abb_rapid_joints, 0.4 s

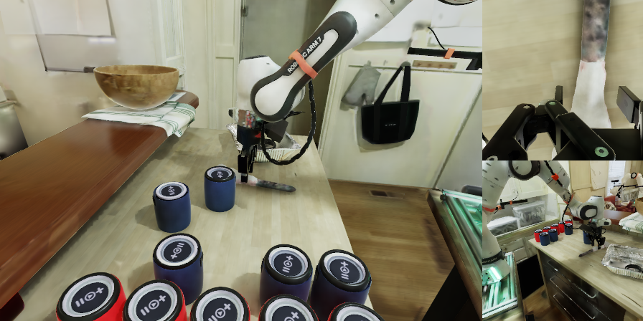R joints -6 40 4 -102 -4 142 -10, 657 -23 32, 0 0 -100, -18 98 0, 56. Camera 372 624 440, 38 -80 -45, -89 -45 4
MoveAbsJ [-6.0,39.7,4.2,-101.8,-4.4,141.9,-10.1], vmax, fine, tool0;
g_MoveTo 56.1;

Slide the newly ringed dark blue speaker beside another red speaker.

MoveAbsJ [-6.0,31.2,4.3,-99.5,-1.2,128.6,-2.5], vmax, fine, tool0;
g_MoveTo 21.7;
